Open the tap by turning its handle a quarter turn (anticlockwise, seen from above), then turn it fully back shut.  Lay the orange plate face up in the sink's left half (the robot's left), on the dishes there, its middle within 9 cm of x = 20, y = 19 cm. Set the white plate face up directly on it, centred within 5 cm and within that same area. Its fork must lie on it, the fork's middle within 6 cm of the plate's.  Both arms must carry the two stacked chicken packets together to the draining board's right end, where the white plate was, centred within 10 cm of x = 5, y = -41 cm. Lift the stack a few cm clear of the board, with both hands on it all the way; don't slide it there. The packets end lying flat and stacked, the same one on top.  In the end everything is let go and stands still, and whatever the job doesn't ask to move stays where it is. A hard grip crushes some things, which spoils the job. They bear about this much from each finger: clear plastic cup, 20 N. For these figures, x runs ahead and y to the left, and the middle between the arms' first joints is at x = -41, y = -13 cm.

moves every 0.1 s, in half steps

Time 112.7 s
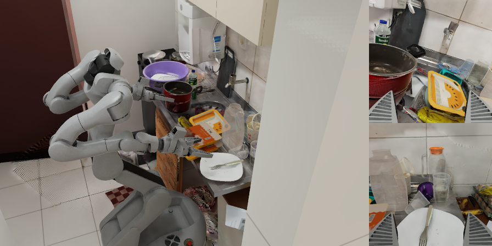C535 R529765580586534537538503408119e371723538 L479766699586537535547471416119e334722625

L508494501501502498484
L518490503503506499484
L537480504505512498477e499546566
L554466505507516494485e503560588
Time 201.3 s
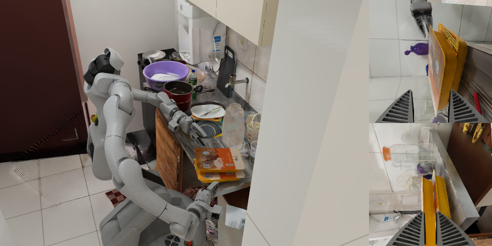C535 R539791542546516587491599487019e443731490 L529784619559514420491599511061e403744710

R504496500 L497508501
R504496500 L497508501
R504496502 L497508501
R502496501 L497506501
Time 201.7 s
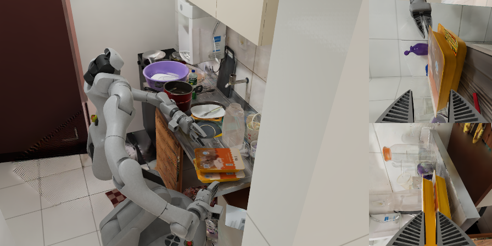C535 R540790542546516587491599487019e443731490 L529784619559514420491599511061e403744710

L499504502
hold
hold
hold
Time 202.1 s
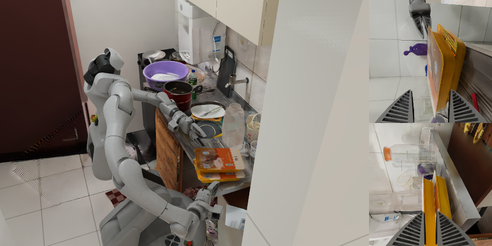C535 R540790542546516587491599487019e443731490 L529784619559515420491599511061e403744710

hold
hold
hold
hold
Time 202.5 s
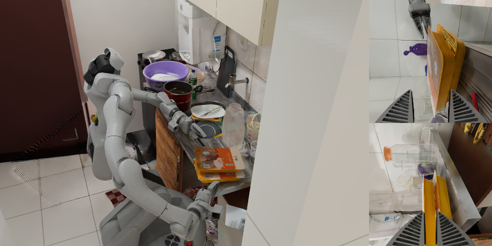C535 R540790543546516587491599487019e443731490 L529784619559515420491599511061e403744710

hold
hold
hold
hold
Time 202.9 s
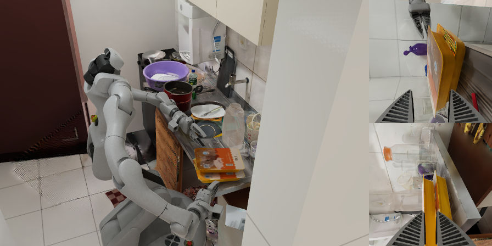C535 R540790543546516587491599487019e443731490 L529785619559515420491599511061e403744710

done
